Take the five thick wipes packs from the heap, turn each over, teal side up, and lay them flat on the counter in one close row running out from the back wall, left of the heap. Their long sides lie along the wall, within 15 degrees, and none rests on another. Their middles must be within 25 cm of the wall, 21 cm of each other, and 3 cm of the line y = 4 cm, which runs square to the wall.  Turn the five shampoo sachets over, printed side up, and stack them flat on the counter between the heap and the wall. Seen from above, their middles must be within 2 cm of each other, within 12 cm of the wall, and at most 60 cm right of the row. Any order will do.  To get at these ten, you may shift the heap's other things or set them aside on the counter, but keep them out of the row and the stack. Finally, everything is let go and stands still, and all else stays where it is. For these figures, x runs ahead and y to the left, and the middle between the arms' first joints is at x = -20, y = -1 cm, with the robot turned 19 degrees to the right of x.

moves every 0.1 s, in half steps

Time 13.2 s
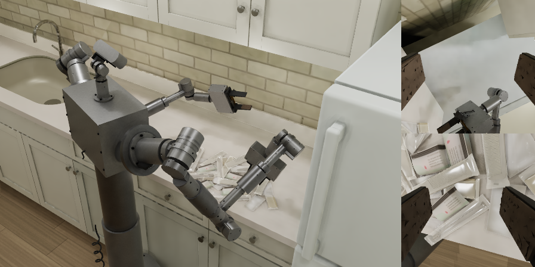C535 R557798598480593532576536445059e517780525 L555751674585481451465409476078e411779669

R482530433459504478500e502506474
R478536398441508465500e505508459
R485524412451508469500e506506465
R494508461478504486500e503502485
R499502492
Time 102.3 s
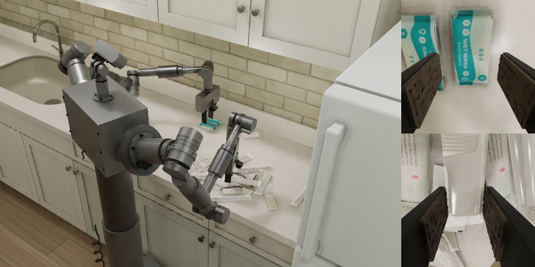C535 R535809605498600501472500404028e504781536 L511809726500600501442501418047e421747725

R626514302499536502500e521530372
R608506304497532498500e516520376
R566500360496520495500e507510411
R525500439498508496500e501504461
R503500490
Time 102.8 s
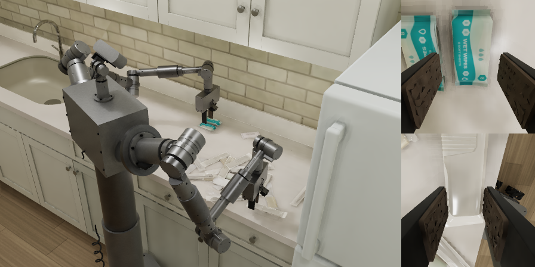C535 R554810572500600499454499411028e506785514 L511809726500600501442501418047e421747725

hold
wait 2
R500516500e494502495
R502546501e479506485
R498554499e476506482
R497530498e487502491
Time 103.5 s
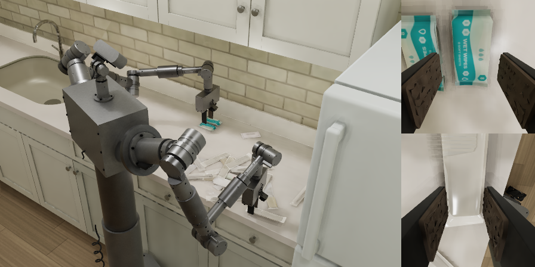C535 R553817572500600500454499411028e503786512 L511809726500600501442501418047e421747725

R498508499
R500500500
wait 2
R500506500
R500510500
R500510500
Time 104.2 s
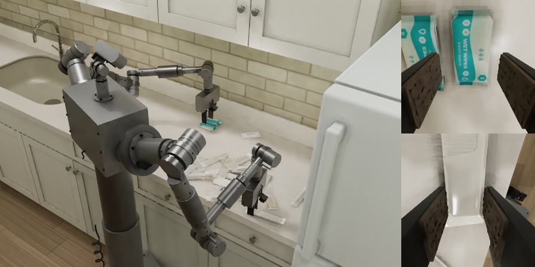C535 R553819572500600500454500411028e502786511 L511809726500600501442501418047e421747725

R500508500
R500504500500500500514
R500500500500500500512
hold
hold
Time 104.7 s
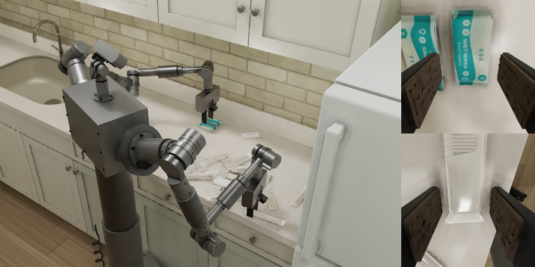C535 R553820572500600500454500411041e503786511 L511809726500600501442501418047e421747725

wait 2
R500480500
R500460500
R502448501500500500510
R502442501500500500510
R502464501
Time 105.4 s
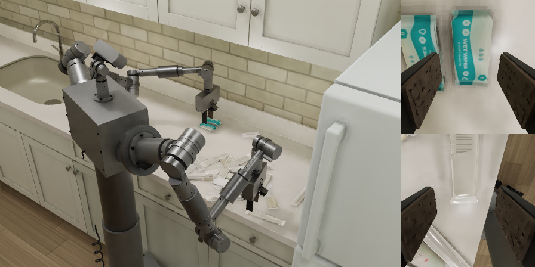C535 R553809572500600500455499411050e507785515 L511809726500600501442501418047e421747725

R502490501
hold
hold
R501500523e504498518
R500500582502500504500e515490561
R494492649504500505500e523474611
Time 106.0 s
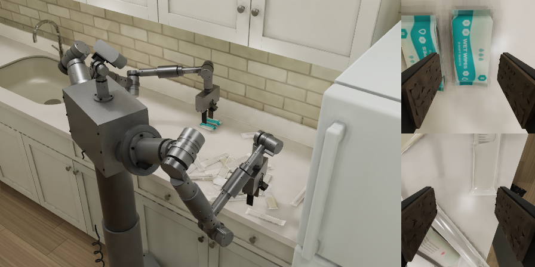C535 R553809583498600500454499411050e509783523 L511809726500600501442501418047e421747725

R478480691503496502500e521460638
R462470695501494498500e514448641
R458468664498492496500e506448618
R469476604498494496500e499462576
R487488542e499484529
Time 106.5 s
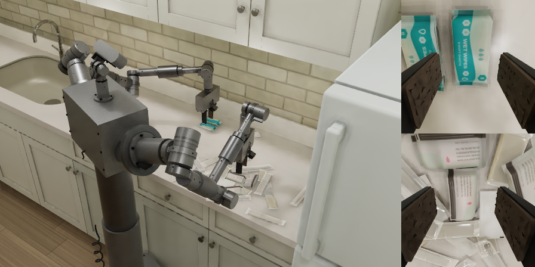C535 R545803621499600500458499409050e511773551 L511809726500600501442501418047e421747725

R496496509
hold
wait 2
R503526502e496506492
R506574502500498500500e486516478
R504584501e482520474
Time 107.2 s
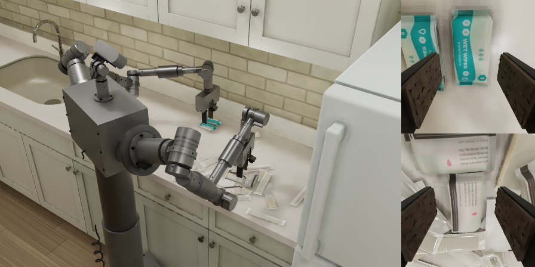C535 R546812621499600499458499409050e511774549 L511809726500600501442501418047e421747725

R500546497e491510486
R498510499
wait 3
R502502501
R502506504
R502508504
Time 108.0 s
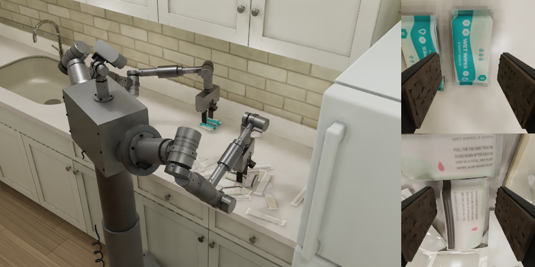C535 R546817622499600499458499409050e510775547 L511809726500600501442501418047e421747725

R500506503
R502506501
R500508500
R500510500
R502506501
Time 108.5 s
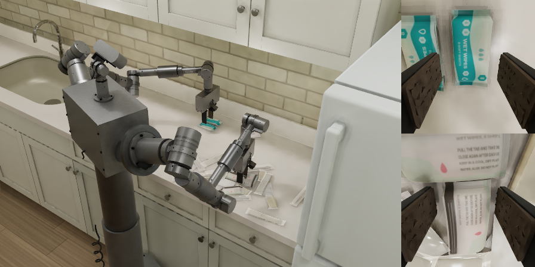C535 R547818622499600499458499409050e509775547 L511809726500600501442501418047e421747725

R500506500
R500508500
R500510500
R500506500
R500502500500500500495
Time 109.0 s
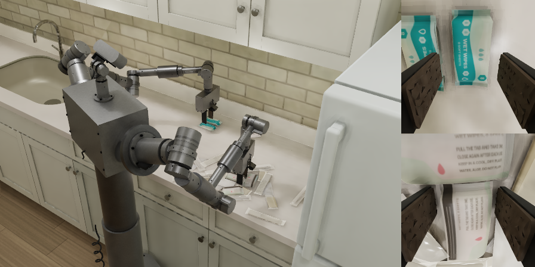C535 R547820622499600499458499409049e509775547 L511809726500600501442501418047e421747725

R500502500500500500495
R500502500500500500493
R500500500500500500493
R500500500500500500493
R500500500500500500493
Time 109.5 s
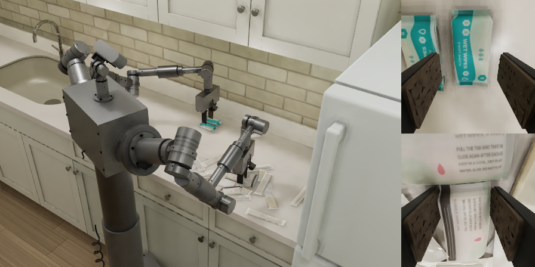C535 R547820622499600499458499409040e509775547 L511809726500600501442501418047e421747725

R500500500500500500493
R500500500500500500495
R500500500500500500495
R500500500500500500506
hold
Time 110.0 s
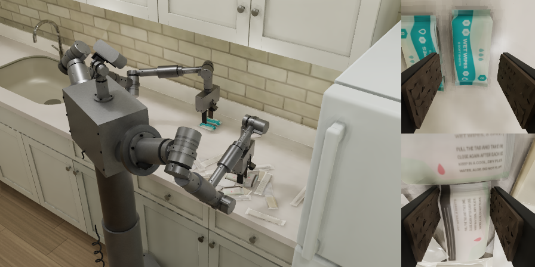C535 R547820622499600499458499409040e509775547 L511809726500600501442501418047e421747725

hold
hold
R500488500 L500500500500500500515
R500476500 L500500500500500500515
R500482500 L501500498500500500505
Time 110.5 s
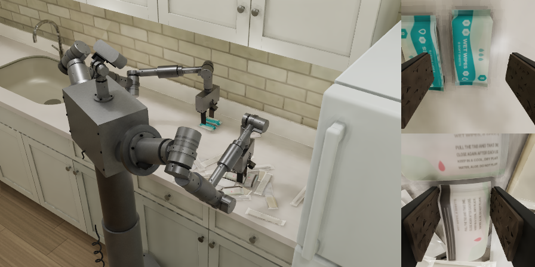C535 R546818622499600499458499409040e509775548 L511809726500600501442501418062e421747725

R502480501
R500476500
R500472500
R500472500
R501476508508494499500 L500494493491498499500
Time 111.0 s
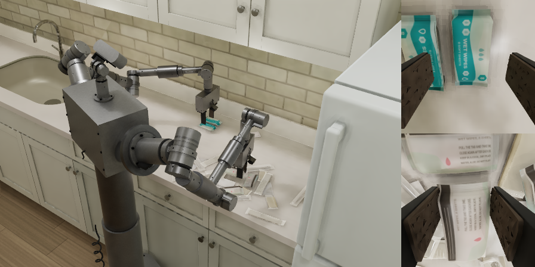C535 R546811623499600500460500409040e510774549 L511809725500600500442500418062e421747725

R501480516514490498500 L502488484485496497500
R501478526522484496500 L506480475480492493500
R502474531528480496500 L507474473476490492500
R502470531529480494500 L505472469473490493500
R499470532528480496500 L506474467473490493500
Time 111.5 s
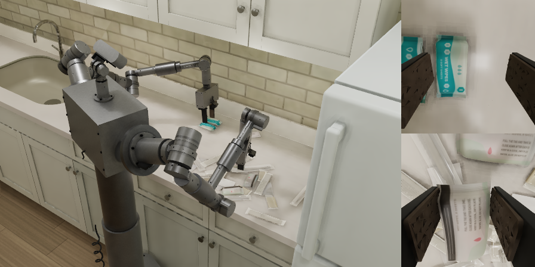C535 R546804630501597523476522406040e509777544 L512804718507598479449486415062e419748726

R499470532530480497500 L506474467473490493500
R501470533531480495500 L508472469473490493500
R501472533531480495500 L508472469473492493500
R499470532530480497500 L508472469473490493500
R501470530528480496500 L508472469473490493500
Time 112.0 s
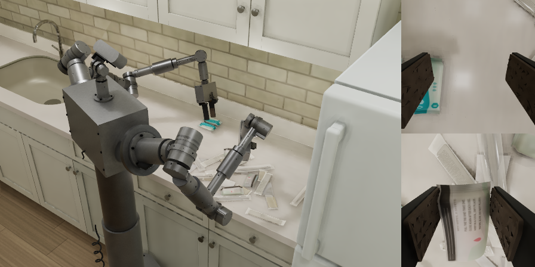C535 R546796639498587549495549413040e506779539 L514796711516589457455468417062e416751726

R499470532528480496500 L508474469473490493500
R498470533530480497500 L508474469473490493500
R498470533531480495500 L508472469471490492500
R498470530530480497500 L508472469471490492500
R498470530530480497500 L508474469473490493500
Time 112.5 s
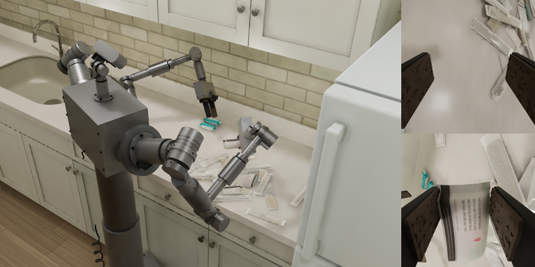C535 R546787648490571570514571431040e505781535 L516789702526574438459450423062e412756724

R497468532530480497500 L508474469473490493500
R497468532530480497500 L508472469473490493500
R497468532530480497500 L509472470473490493500
R495468531528480496500 L511472468473490493500
R495468531530480497500 L511472468473490493500
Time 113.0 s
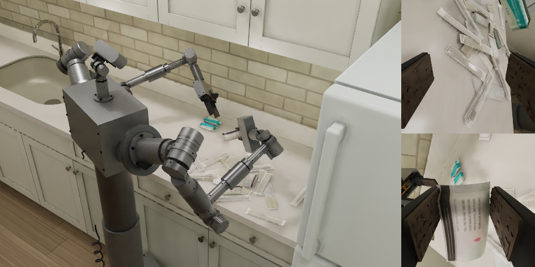C535 R544780656477550583528585456040e505781535 L519781694537555425462435434062e409762719

R495468531530478497500 L509472470471492492500
R494468533530478497500 L511474471471490492500
R494466533530480497500 L511474471473490493500
R491466530530480497500 L512472469473490493500
R491466530530480497500 L512472469473490493500
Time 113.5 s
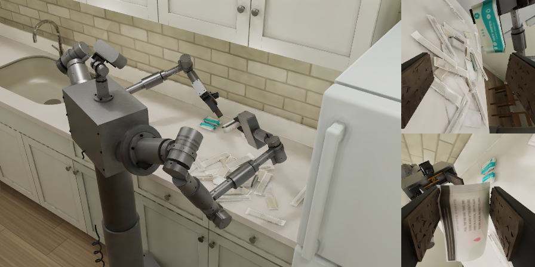C535 R543771665462527588538592488040e509778539 L522774686547532418462423448062e406769712

R491466530530480497500 L512472469473490493500
R488466531530478497500 L513472472473490493500
R486464529530478497500 L514472473471490492500
R486464529530480497500 L516472472471490492500
R485468524527482497500 L513476475476492492500
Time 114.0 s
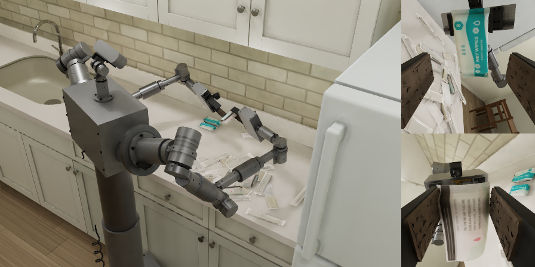C535 R539763672446505584541589521040e514773548 L526766678556507418461415465062e404775702

R486472519521484498500 L512480479479494495500
R485474524511492498500 L516480477490496497500
R482474529 L518478471
R484478523 L518480476
R485484521 L515482479
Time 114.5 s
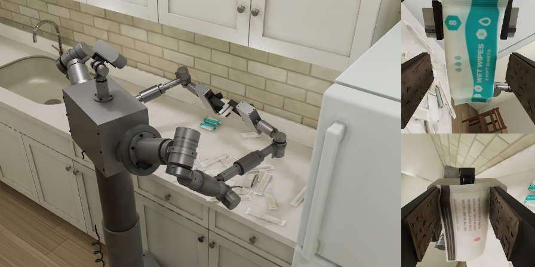C535 R536757678442500581540587529040e516769553 L530761673559500419460413470062e404777697

R492492511 L508490489500500500495
R498496503 L502498497500500500495
L500500500500500500493
L500500500500500500493
L500500500500500500493
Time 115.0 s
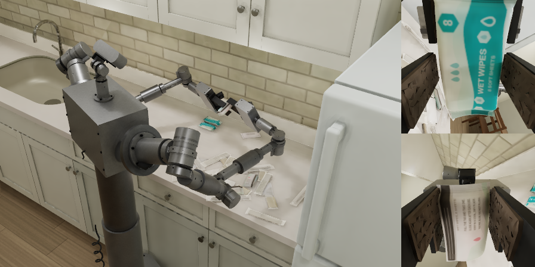C535 R535756679442500581540587530040e516768554 L531760672559500419460413470052e405777696

L501500498500500500493
L500500500500500500493
L500500500500500500493
L500500500500500500493
L500500500500500500493
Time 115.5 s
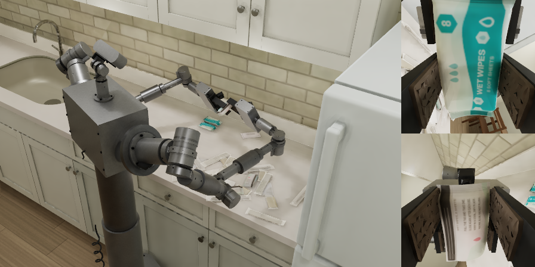C535 R535756679442500581541587529040e516768554 L531760672559500419460413470041e405777696

L500500500500500500493
L500500500500500500493
L500500500500500500495
L500500500500500500506
hold
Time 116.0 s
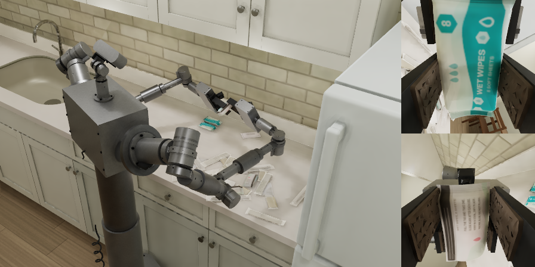C535 R535756679442500581541587529040e516768554 L531760672559500419460413470040e405777696

hold
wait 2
R500500500500500500514
R500500500500500500511
hold
hold
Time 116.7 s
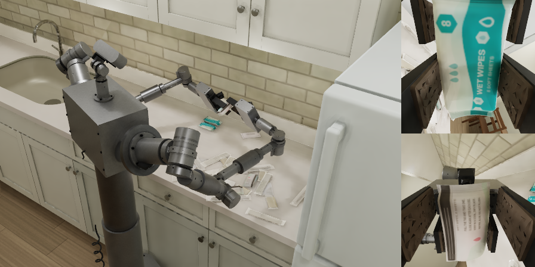C535 R535756679442500581541587529051e516769554 L531760672559500419460413470040e405777696

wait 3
R518482476
R535462451
R541456443
R544456443
R525476466
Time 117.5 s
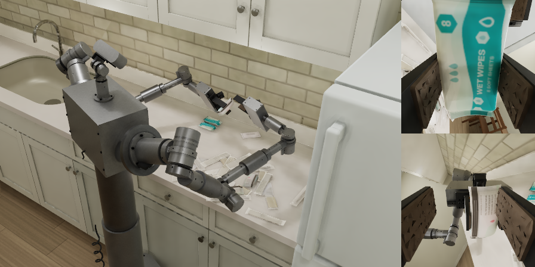C535 R543747668442500581541587529051e520769551 L531759671558500419459414470040e406777696

R509494491
hold
hold
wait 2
L497508493507504500500e503496507
L488536479526512504500e508488523
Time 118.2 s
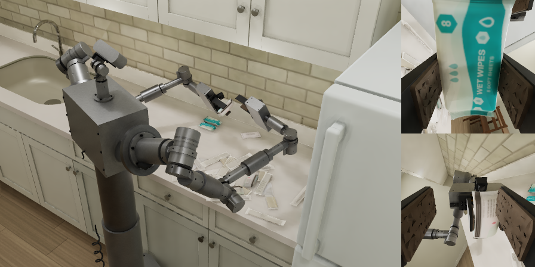C535 R544746667442499582541587529051e520769550 L530762670557505418460414468040e406776698

L474572471553522509500e512476541
L460606483575532512500e519464558
L447630516590536516500e522454568
L434640564599538520500e520446574
L426630612604536523500e519440573
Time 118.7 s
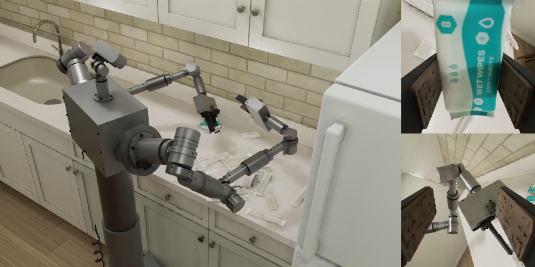C535 R544746667442499582541587529051e520769550 L516794676526571435454450427041e410766713

L424604652603532525500e517438569
L430568669594526526500e514442559
L440534664581518524500e512448548
L457510632561514517500e506458536
L473498582536508511500e504474522
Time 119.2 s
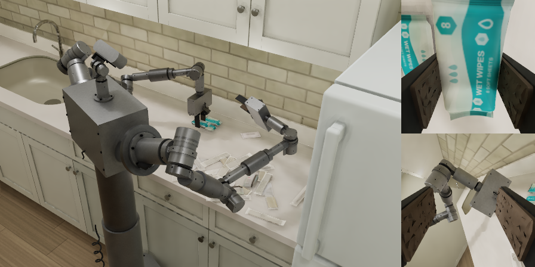C535 R544746667442499582541587529051e520769550 L501807713501600497444498417041e413753725

L489498532514502505500e501490508
L498498506
hold
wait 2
L503528500e496508495
L503578500e488522486
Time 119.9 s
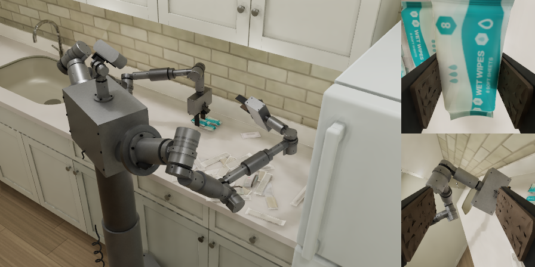C535 R544746667442499582541587529051e520769550 L501810716500600501443501418041e413752726

L498588499e485526484
L494550498e489516492
L496514499
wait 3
L500504500
L500508500
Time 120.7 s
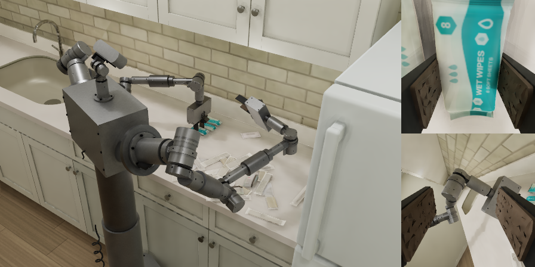C535 R544746667442499582541587529051e520769550 L500820716499600501443500418041e411756724

L500508500
L500508500
L500504500500500500514
L500500500500500500506
hold
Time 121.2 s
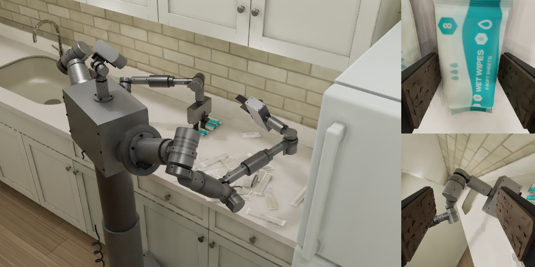C535 R544746667442499582541587529051e520769550 L501820716500600501443500418048e411756724

hold
hold
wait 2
L500480500
L500460500
L500450500
